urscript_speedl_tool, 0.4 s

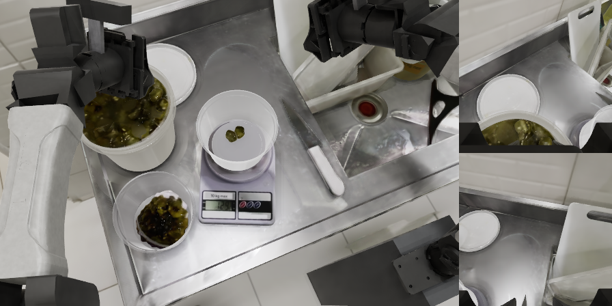R 164 544 450, -48 59 64, 80 0 60, 46. L -165 563 379, 33 62 71, 93 -12 -34, 41. Camera 764, 0 92 38, 100 0 0

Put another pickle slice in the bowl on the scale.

speedl(in_tool([0.000, 0.000, 0.000, 0.00, 0.00, 0.00]), a=5) # right
rq_move(99) # right
speedl(in_tool([-0.012, -0.024, 0.010, -0.03, 0.00, 0.01]), a=5) # left
rq_move(114) # left
